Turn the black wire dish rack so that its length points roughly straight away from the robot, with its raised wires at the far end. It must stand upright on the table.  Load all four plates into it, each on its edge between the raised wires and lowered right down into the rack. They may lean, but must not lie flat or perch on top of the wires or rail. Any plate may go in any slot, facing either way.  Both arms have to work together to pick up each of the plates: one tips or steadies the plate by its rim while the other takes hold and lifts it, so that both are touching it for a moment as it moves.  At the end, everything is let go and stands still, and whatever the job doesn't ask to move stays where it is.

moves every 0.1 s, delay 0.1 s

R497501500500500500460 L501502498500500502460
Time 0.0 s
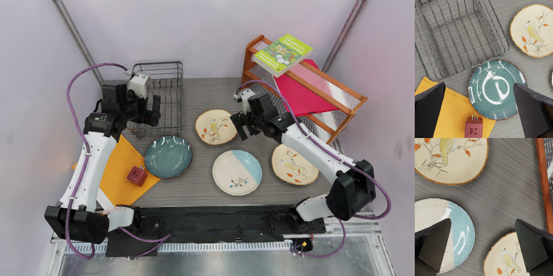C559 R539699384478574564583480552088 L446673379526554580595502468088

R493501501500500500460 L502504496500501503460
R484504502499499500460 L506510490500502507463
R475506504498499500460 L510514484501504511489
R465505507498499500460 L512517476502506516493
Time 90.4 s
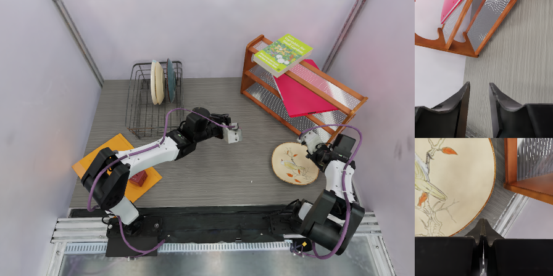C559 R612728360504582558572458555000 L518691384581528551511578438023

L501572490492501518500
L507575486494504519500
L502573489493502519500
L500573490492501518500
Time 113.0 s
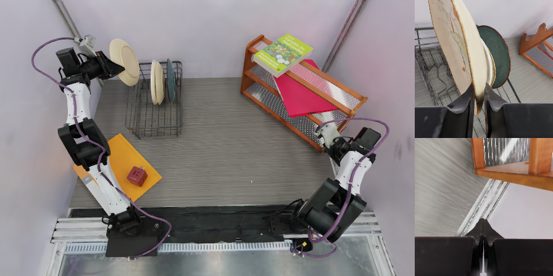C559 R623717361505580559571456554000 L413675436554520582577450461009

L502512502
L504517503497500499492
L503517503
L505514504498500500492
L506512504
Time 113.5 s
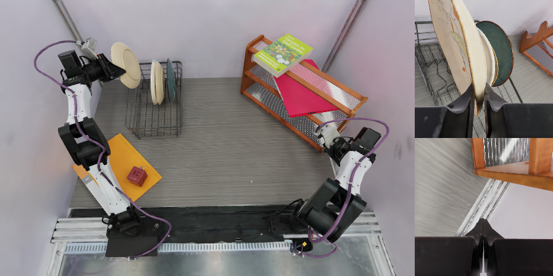C559 R623717361505580559571456554000 L413679436554522581577448463009

L507511504499501501492
L507511504
L504510504
L502511503
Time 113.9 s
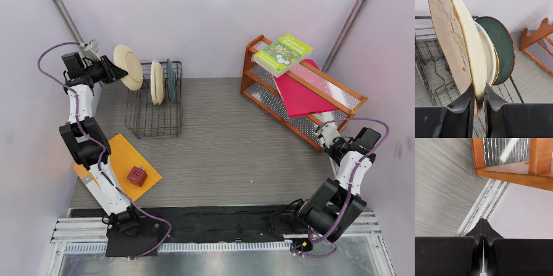C559 R623717361505580559571456554000 L414681437555524580576447463009

L501512503
L501508503
L501503504
L501499505503499501492
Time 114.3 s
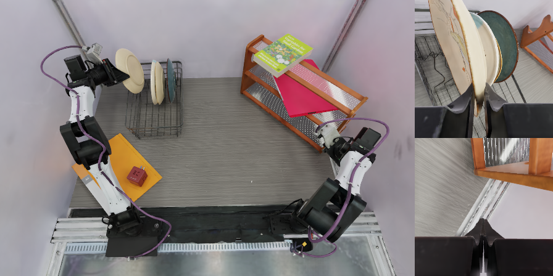C559 R623717361505580559571456554000 L415685436556525579576446464009

L501497505503499502492
L501498504
L501499503
L501499503
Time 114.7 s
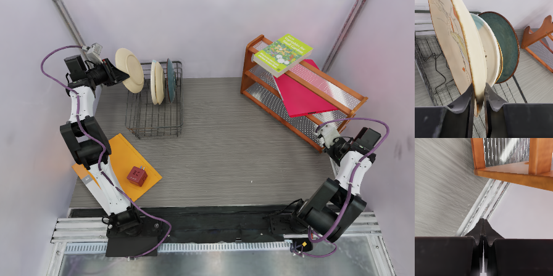C559 R623717361505580559571456554000 L415685437555525580577447463009

L501499502
L500498501
hold
hold
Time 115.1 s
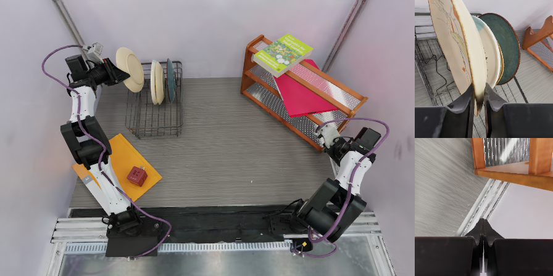C559 R623717361505580559571456554000 L415685437555524580577448463009

hold
L500502499
L500505499
L500511500499501500492
L500513501
L499514503498501500492
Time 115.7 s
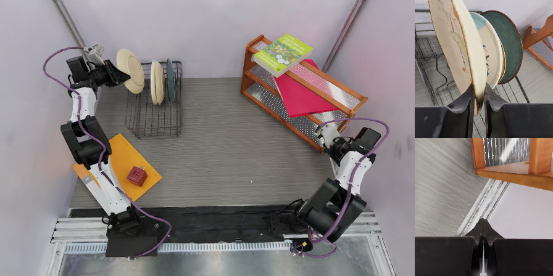C559 R623717361505580559571456554000 L415687437555525580577448463009

L499519504497501500492
L497523503496501499492
L495522503496502498492
L493519502496502498492
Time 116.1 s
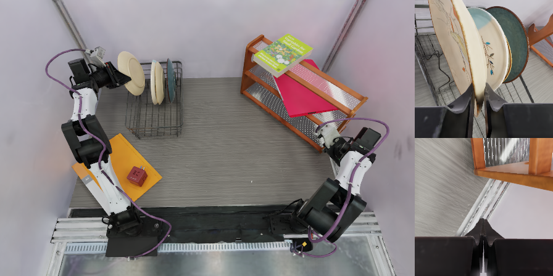C559 R623717361505580559571456554000 L415691438555526579577447464009

L491517501496502497492
L491517501497502497492
L490517500497502497492
L491514500498502499492
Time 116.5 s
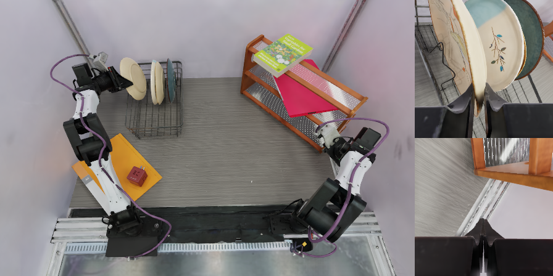C559 R623717361505580559571456554000 L414700439555530578576444467009

L493513499498503500492
L500510499499503504492
L505509499499502507492
L507509499499501511492
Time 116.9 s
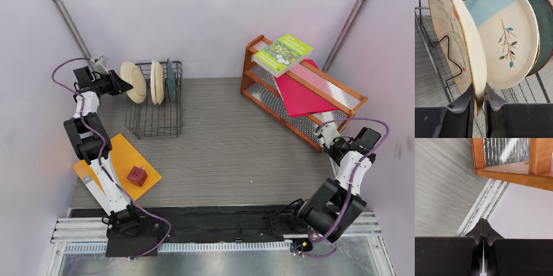C559 R623717361505580559571456554000 L413704439556531577576445466009

L505510499498500512492
L505510498497499512492
L502506496497499509492
L502504495497499508492
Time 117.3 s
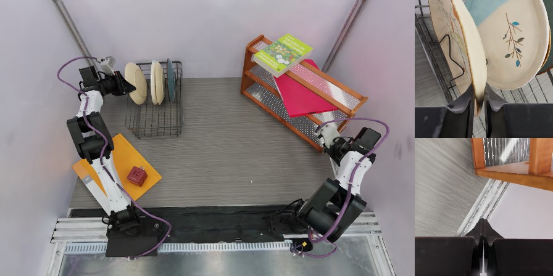C559 R623717361505580559571456554000 L415708440553537576581453465009

L502502495498499507492
L504502494498499508492
L504502493497499507492
L502501491496499505492
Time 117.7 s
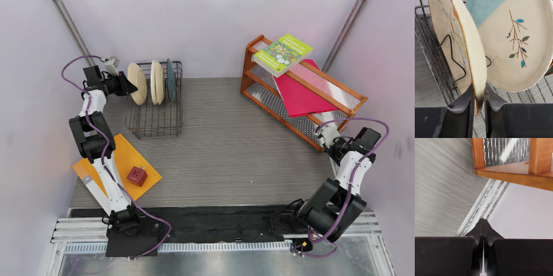C559 R623717361505580559571456554000 L416709441551539576584460464009

L501500491496498503492
L500500491496498502492
L499500491496498502492
L499500491496498501492
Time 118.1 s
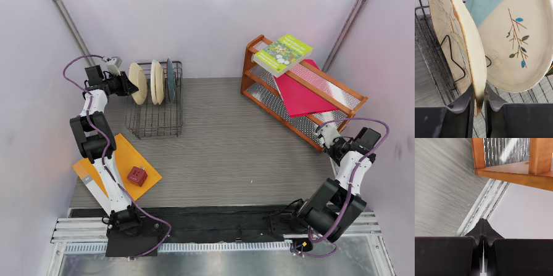C559 R623717361505580559571456554000 L417709441550540576585462464009

L499500491496498501492
L499500491496498501492
L498499492495499500492
L499500493495499499492
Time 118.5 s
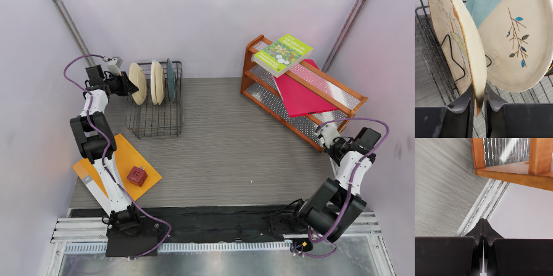C559 R623717361505580559571456554000 L417709441549541577586464465009

L500501494496500498492
L501501495496500498492
L501502496496500498492
L501503497497500498492
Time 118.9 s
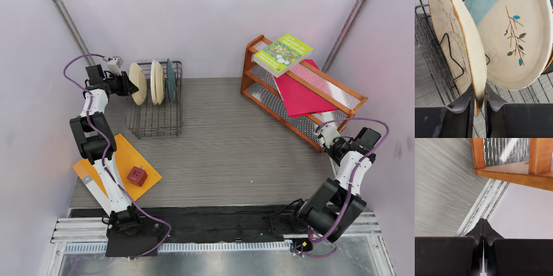C559 R623717361505580559571456554000 L418708440548543576587465465009

L501503497497500497492
L501504498498500498492
L500504498498500498492
L501504498498500498492
L501504498498500498492
L501504498498500498492
L501504498498500498492
L501504498498500498492
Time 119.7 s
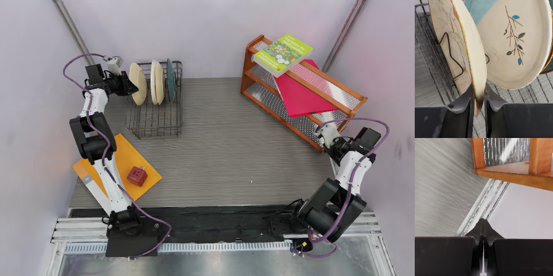C559 R623717361505580559571456554000 L418708439548543576587464465009

L501504498
L501504498
L501504499
L502504499
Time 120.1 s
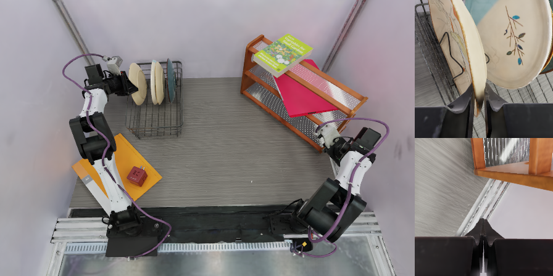C559 R623717361505580559571456554000 L417708439549543576586463465009

L502504499
L502504499
R500500500500500500524 L502504499499500499515
R500500500500500500524 L502504499499500499515
R500500500500500500520 L502504499499500499514
L498501504503500503500
L496499507505500504500
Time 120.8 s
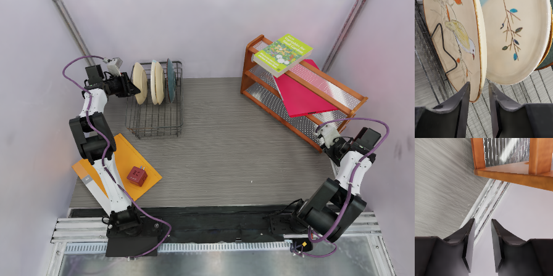C559 R623717361505580559571456554023 L419709437551545574584457468022

L496499507505500504500
L496499507505500504500
L495499505504500504500
L494499501503500504500
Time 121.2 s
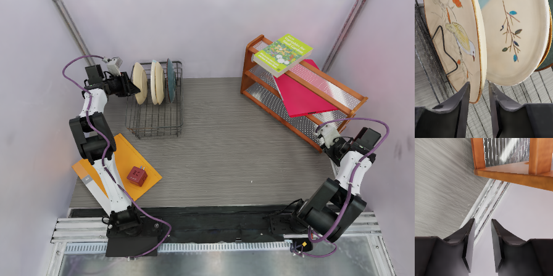C559 R623717361505580559571456554023 L418708438551543575585459466023

L491497494502500503500
L488494488
L483486481
L481475476
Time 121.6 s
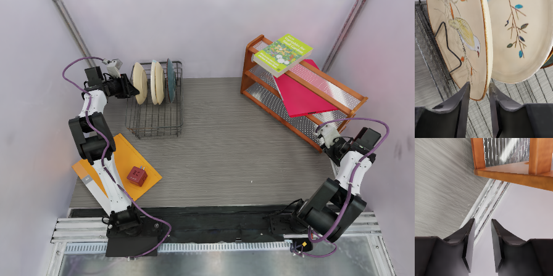C559 R623717361505580559571456554023 L417711436550545574585460467023

L484466470503500501500
L488465466
L495470464
L501476467
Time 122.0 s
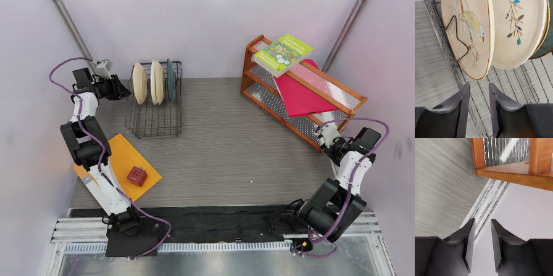C559 R623717361505580559571456554023 L410703429547543577587462468023

L504482471499503499500
L504489478498503499500
L504491481498502499500
L503493482
